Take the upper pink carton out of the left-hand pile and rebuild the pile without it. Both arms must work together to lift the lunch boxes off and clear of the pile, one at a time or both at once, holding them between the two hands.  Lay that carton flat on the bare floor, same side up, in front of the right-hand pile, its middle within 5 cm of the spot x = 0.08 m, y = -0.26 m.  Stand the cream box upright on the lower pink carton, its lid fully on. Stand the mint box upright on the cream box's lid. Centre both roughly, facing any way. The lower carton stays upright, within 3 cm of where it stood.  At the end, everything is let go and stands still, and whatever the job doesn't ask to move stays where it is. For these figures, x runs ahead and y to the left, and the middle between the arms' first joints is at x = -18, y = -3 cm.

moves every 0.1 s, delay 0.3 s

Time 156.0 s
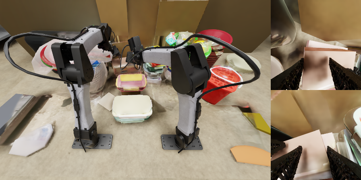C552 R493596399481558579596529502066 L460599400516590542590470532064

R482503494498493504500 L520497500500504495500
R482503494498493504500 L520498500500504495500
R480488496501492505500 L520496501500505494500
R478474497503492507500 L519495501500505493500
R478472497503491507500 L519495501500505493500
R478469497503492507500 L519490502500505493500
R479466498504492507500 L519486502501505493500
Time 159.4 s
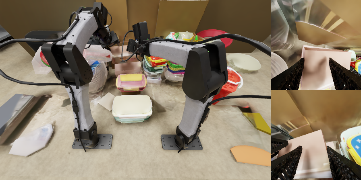C552 R496571398474542587592539508066 L463572401518579559590463522064

R482446492519493507500 L528413488526511495500
R481452492517493506500 L527420488524511495500
R480459492514493505500 L526428488521510495500
R482449491518493506500 L527418486524511495500
R481460492515493504500 L527430487521511496500
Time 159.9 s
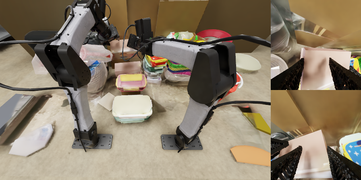C552 R497561397474530592590542512066 L464561400519571567591461515064

R485449481517494505500 L531422475521512496500
R483455481514493504500 L530430475519512496500
R482462484512493503500 L528438477516511495500
R482455478514492504500 L528434468516512496500
R487468468508494503500 L532448460510512495500
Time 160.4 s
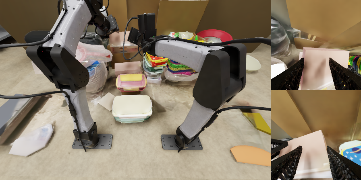C552 R500553395475521595589543514066 L466551399520564574592461509064

R493477457502495502500 L536460449504513494500
R496484452497496501500 L538471442498512493500
R492492462496494501500 L533480451497511493500
R492502464493495500500 L533489452494511493500
R494510464490495500500 L533495451492511493500
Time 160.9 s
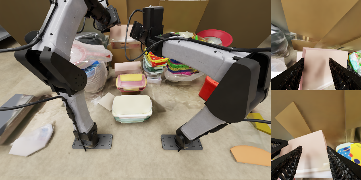C552 R504543385477515596589544514066 L471540390524560577592460502064

R496513459488496499500 L535494446491511493500
R493509467491495500500 L531487452494510493500
R494506467491496500500 L530481451496510492500
R494509465490496500500 L530480449496510491500
R498513461487497500500 L532477444496510491500
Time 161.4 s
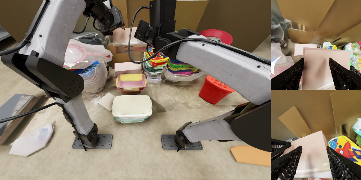C552 R511541370481522596589544507066 L478543378527568568592460503064

R494513470489496500500 L528475451498509491500
R496512470489497501500 L529479452497509490500
R498510470489497501500 L530482453496509490500
R502507465489498502500 L533483449495510490500
R499503472492497502500 L530482456497509490500
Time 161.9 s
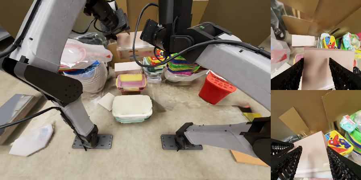C552 R517539357485529595589545501066 L484544366530574561592460504064

R500508476492497502500 L531482461499509489500
R500515480491498502500 L533483466500508488500
R503521479490498501500 L538485468501508487500
R505526479489499500500 L541484470501508486500
R509532480489498500500 L546486473502508486500
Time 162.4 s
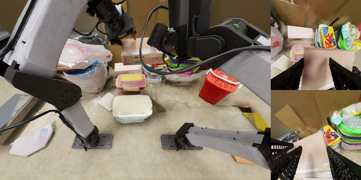C552 R524541345488537592589545493066 L492546355532578553592460503064

R511536482489497500500 L550486477503508484500
R514538483489496501500 L555487479504508483500
R505530490490495502500 L546480486506507482500
R502525494492494502500 L545481491506506483500
R500523498494493502500 L544485495506505484500
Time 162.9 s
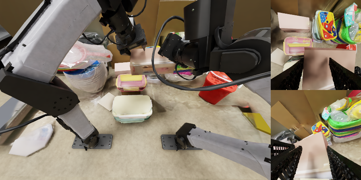C552 R537548334494543590588544485066 L505556344535583543592462500064

R496521500495493502500 L540481497507505484500
R498518499497492501500 L544486497506505484500
R499517499498491501500 L548490499505505485500
R496514501498491501500 L545487500505505485500
R500514500499491501500 L549490498504505485500
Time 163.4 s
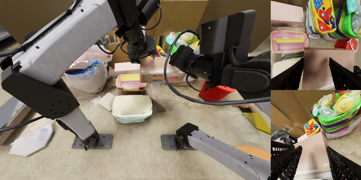C552 R543554330496546589587545481066 L512561342536584541592461499064

R503517499499491502500 L553495497503505485500
R510522495498491502500 L561502493503507485500
R503515498499490502500 L556499495503506485500
R498517496498487502500 L552497497503505485500
R496522493496486503500 L551493498503505485500
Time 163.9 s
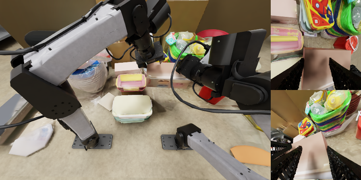C552 R554562327502548588586545474066 L523567338539584538591460496064

R499529489494487504500 L556494496503505485500
R499532487492486505500 L558497495503506485500
R497537488492485506500 L558502495502505485500
R494540489493485508500 L558504496503505485500
R492542490495484510500 L558507496502505485500
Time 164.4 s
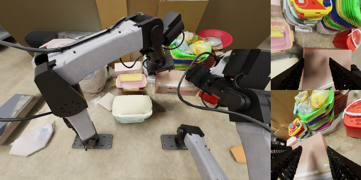C552 R566571322508551585583544466066 L535577335540585533591459493064

R484531493497483510500 L550499499503504485500
R482530499500483508500 L548501501503505484500
R482532505502483507500 L546505503504505485500
R487537507503486507500 L549510503504506484500
R488538510502488507500 L548514508504506484500
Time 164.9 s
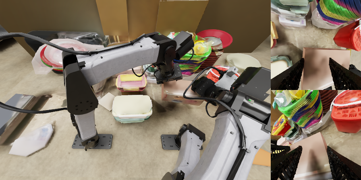C552 R574584319509556582583542463066 L543589333539587530592461492064

R486536512502489506500 L543513512505506484500
R484537514502490506500 L539512515506506484500
R483525511502491506500 L538498514506506483500
R483528510501493508500 L539497515506506482500
R485529510500494508500 L540496514506506482500
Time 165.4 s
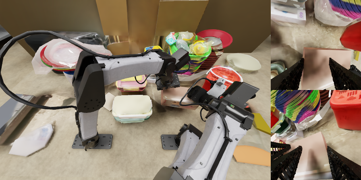C552 R576600322507557582584541465066 L546604335536589529593464492064

R483535510499493509500 L538500513506506483500
R483529507498493510500 L538495511506507483500
R484524507499493510500 L539491509505507482500
R483520507499493509500 L540486509505507481500
R482521506499493509500 L539487507504507482500
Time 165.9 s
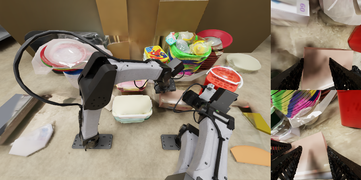C552 R576611325506557582585540466066 L546616338535589529594466492064

R481520504498493509500 L538486505504507482500
R482518502498493509500 L539484504504507482500
R481516502498493509500 L538482503503507482500
R480517502498492510500 L538485503503507482500
R479518501498492510500 L538487504503507482500
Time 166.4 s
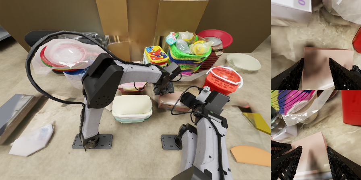C552 R577616327508556583585540465066 L546620340536588530593465492064

R477520501497491511500 L538489504503508482500
R476519500497491511500 L538489504503508483500
R476518499496491512500 L537487504503507483500
R475518497495491513500 L537487504503507483500
R474518496495491513500 L537487504502507483500
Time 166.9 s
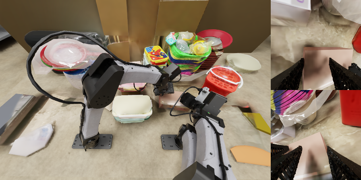C552 R578617328510553584585539465066 L547621340537588530593464491064

R474518496495491513500 L536487504502507483500
R474518496495491512500 L536487504502507483500
R475518496495491512500 L536487504502507483500
R475518496494491512500 L537487504502507483500
R475517495494491512500 L536487504502507483500
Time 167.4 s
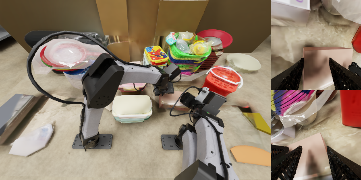C552 R578617329510553584585539466066 L547621340537588530593464491064

R478516495493491512505 L529482507504504486505
R481514494492490511505 L523478511505500488505
R485512494491490509509 L515474514506497491508
R489511492490491508506 L507470518507494494506
R500509491488495503514 L494479519507491501514
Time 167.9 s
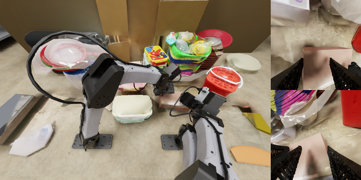C552 R578617329508552585586540467071 L547621340538587530592463490069

R512507491488499499511 L480487521506488508511
R514507491488500498506 L476491520505489510506
R511505493491500498500 L476494518505490510500
R504504494494499498500 L480496514504492508500
R501493492495499499500 L485486510504494507500
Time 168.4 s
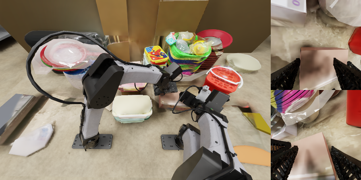C552 R579617329504557582587539469087 L547619340537587532593463494085

R501483490496499500500 L487476506504495506500
R502466485496499500500 L489457500504495505500
R500455481496499501500 L489443496504495504500
R494449473494498503500 L484428489505495504500
R487449466492496505500 L477418484505494504500
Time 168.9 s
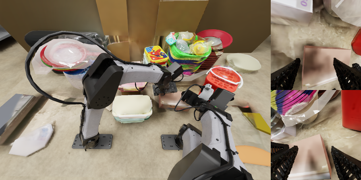C552 R581608328506555583588536470087 L548616337534589530594466496085

R485473471491496507500 L474434491505494504500
R471491476490493508500 L460449495506492504500
R458504480489491509500 L447467497506490506500
R454499481489490507500 L439472495506490507500
R465495484491493505500 L448475500507491506500
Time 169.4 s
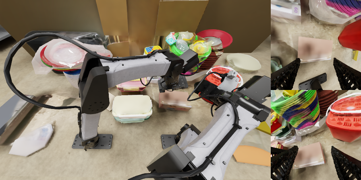C552 R582587321509553584589533470087 L549596329537588530593463494085

R468500485490495504500 L448478501508491505500
R468508486488497505500 L445484501508490505500
R462509486488497504500 L439487499508490505500
R476508486489502503500 L450484503508491503500
R483508487489506502500 L450483504509491503500
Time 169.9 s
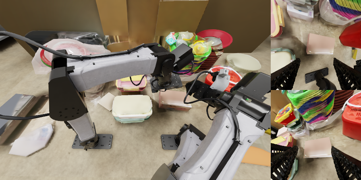C552 R563584319491555583593534487087 L533592323532589533594466500085

R486508489488508501500 L447486504509490503500
R478506490489505499500 L440489502509489504500
R493503494492510498500 L449486505508490503500
R501500498494515496500 L449485505509490503506
R502499502495517495500 L445489505508490505506
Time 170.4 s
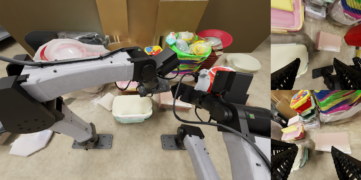C552 R545585315474561575593537502087 L520591318531588536594466502085

R488499501495510494500 L437493502508489506500
R497500504496512493500 L445491505508489506500
R499500506497514493505 L444491504508489506500
R495498506498512493505 L441492504508488506500
R484498503498506493500 L434495501507488507500
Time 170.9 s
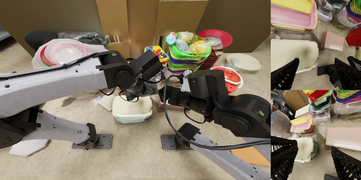C552 R532586312470565570592538504088 L505587314531586541593464505090

R491499505499507492500 L442493502507489506500
R493498506500507492500 L446494502507489507500
R493495507501506493500 L450496503506490508500
R490494507501504493500 L450498503506490508500
R492496508502504493500 L452497503506490507500
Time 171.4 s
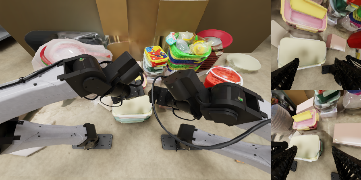C552 R522586310469569566593537504092 L492586310530584546592462509090

R495496508502504494500 L457497503506491507500
R498495508503504494500 L461497504506492508500
R499494508503504494500 L464498505505492508500
R500494508503504494500 L466498505505492508500
R501495508503504493500 L467498505505493508500
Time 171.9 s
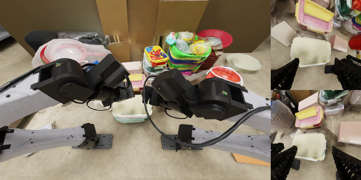C552 R516586310468570563593537505092 L484585309528583548592462512090

R501496508503504493500 L467498505505493508500
R501496508503503493500 L467498505506493508500
R503496509503504493500 L470498505506494508500
R506496509504504493500 L473498506505494508500
R507496508504504493500 L475498506505494507500
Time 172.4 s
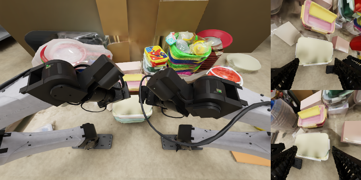C552 R512586309466571562592538507092 L480585308527583548592462514090

R508497508503504493500 L477498507505494507500
R509498508503504493500 L477498507505494507500
R509497509503505493500 L477498507505495507500
R510499508503504493500 L480498506505496507500
R510501505502503493500 L486498505504497505500
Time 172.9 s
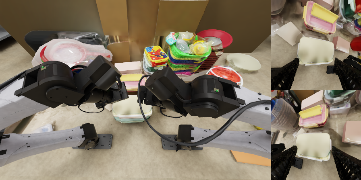C552 R511585310466570562592538507092 L478585307525583549592463515090

R510502502501502494500 L492499503503498504500
R507502501501501496500 L497500502
R504502500 L499499501
R502502500
R501502499 L502500500
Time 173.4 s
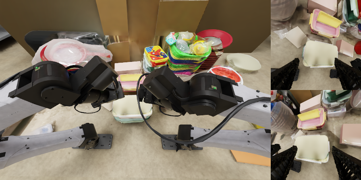C552 R513584311471570565594534505092 L473585309518582554593468517090

R500502499 L502500499
L502500500
L502500500
hold
L502500500
L502500500
hold
L502500500
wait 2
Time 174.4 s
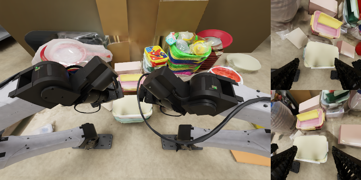C552 R514585312472570566594532505092 L472585309518582554593468518090

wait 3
R500509502502503499500 L502506504501499499500
R500517503505506499500 L503513509502498499500
R500525506510510501500 L503524516505497500500
R498526509514513504500 L502527523508495499500
R498524511515514506500 L503527524510496499500
R496518512514514508500 L503520523511496498500
R495509510511511509500 L504510519511498497500
R494506508508509509500 L504506516509498497500
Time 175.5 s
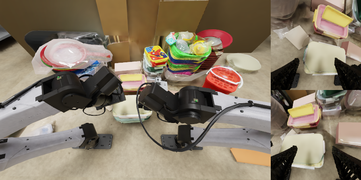C552 R516599312483566573597524501092 L472599313513583555593472521090

R495505506506506509500 L503504513508499498500
R495506504504504508500 L501505511507499499500
R496505503503503506500 L500504509506499499500
R495502503503503506500 L499502508505499499500
R496503502503503505500 L499501508505499499500
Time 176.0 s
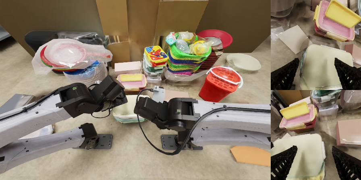C552 R515606313486561578596526496092 L473605315513580558593469521090

R497505502502503505500 L499502507505499499500
R497505501502502504500 L499503506504499500500
R497505501502502505500 L499503506504499500500
R497502501502502504500 L500499506504499500500
R497500501502502504500 L499498506504499500500
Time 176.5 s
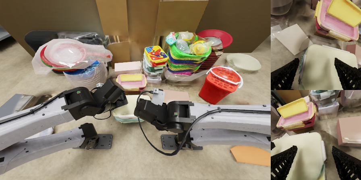C552 R515609314486560579596527496092 L473609316514580559593469521090

R496497502502502504500 L499496506504499500500
R497497501502502504500 L499496506504499500500
R497497501502502503500 L498496505504499500500
R498498501501502503500 L498496505504499500500
R499498501501502503500 L498496504503499500500
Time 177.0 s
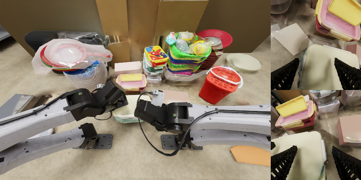C552 R515610314486560579596528496092 L474609316514579559592468521090

R499498501501502502500 L499497503
L499498502
L499499501
hold
hold
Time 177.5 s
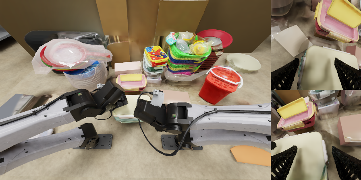C552 R514609314486558580595530494092 L473609317514577562592467521090

hold
hold
R497499499500499503491 L503500500500501498492
R494498499500499505491 L507499499501501496492
R493498499500499506494 L508499499501501495495
R492499499499499507488 L510499498500501493488
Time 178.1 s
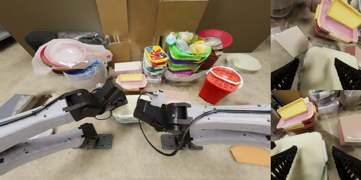C552 R514609314486558580595531494088 L473608317514577562592467521087

R491500498499498508489 L512499498500501492489
R491501497499498508494 L513499497500502492494
R490499497498498508500 L514498497499502491500
R490498497498498507500 L514498497499502492500
R490498497498498507500 L515498497498502492500
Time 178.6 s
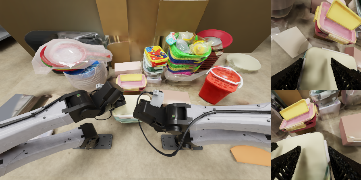C552 R513609314484556581594534495073 L473608318515575564591465520072

R490498497498498507500 L514498497498502493500
R490498497498498507500 L514498497498502493500
R490498497498497507500 L514498497498503493500
R490498497498497507500 L513498498499503494500
R490499497498497506500 L513498498499503494500
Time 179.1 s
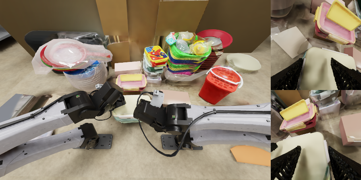C552 R513609314484556581593535494072 L473608318515575565591464521072

R491499498498498505500 L513498498499503494500
R491498498498498505500 L513498498499503494500
R491498498498498505500 L513498498499503494500
R491498498498498505500 L513498498499503494500
R487491499499497507500 L520489500500505490500
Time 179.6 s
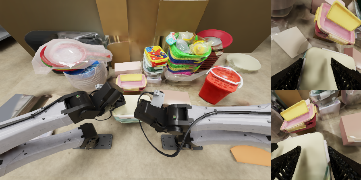C552 R513609314483556581593536494072 L473608318515574565591463521072

R483483499500496509500 L527480502502507487500
R483477499500496509500 L526475501501507487500
R483471499500496509500 L526470500501507487500
R483464500500496509500 L526463500500507487500
R483458500500497508500 L526458499499508487500
R484455500500497508500 L526456499499508487500
R485454500499497508500 L527457499498508487500
R486456500499496509500 L527458498498508487500
R486458500499496509500 L527460498498508487500
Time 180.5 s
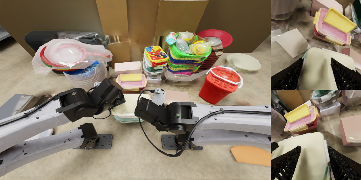C552 R513603314482556581593537495072 L473602318515574565590463521072

R486467500500496509500 L527469498498509487500
R485474500500497508500 L526476498498509487500
R485479500500497508500 L526482498498509488500
R485479501500497508500 L526482498499508488500
R485479501500497508500 L526482498499508488500
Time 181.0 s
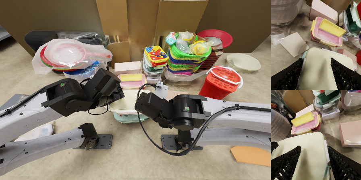C552 R513596314481557580592538495072 L473594318516574565590462521072

R485479501501497508500 L526482498499508488500
R485479502501497508500 L526482498499508488500
R485479502501498508500 L526482499499508488500
R485474503501497507500 L527476499500509488500
R486468505502497507500 L528471499501510488500
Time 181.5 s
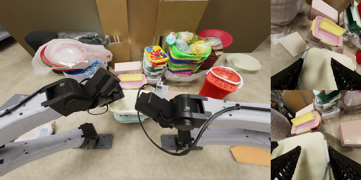C552 R513596313481557580592538495072 L473594318516575565590462522072

R486461507502497507500 L527463501501510488500
R486457508502497507500 L527459503500510488500
R485451511501496507500 L526451507500510488500
R485448514500496506500 L526447510499511488500
R485441520500495505500 L527442516498513489500
R485438524500495504500 L527440520498515490500
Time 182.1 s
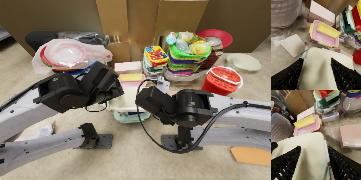C552 R513586316481556581592540494072 L473584320517573566590460521072

R485439531499494502500 L528440527497517491500
R484440535499493501500 L529442531496519492500
R483443540499492500500 L530445534496520493500
R482447541499491499500 L530448534496522494500
R479457537500490501500 L529462526496522494500
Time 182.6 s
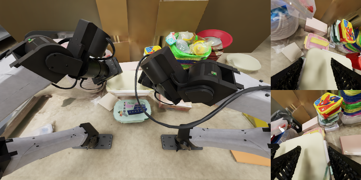C552 R514565327483555582590543490072 L473564332519572567588458520072

R475466532502489502500 L527472519497521493500
R472474528502489503500 L527482512496521493500
R471471529504489504500 L528483512497520492500
R471473533506490505500 L528482518500520491500
R471477534507490505500 L529483521502520490500
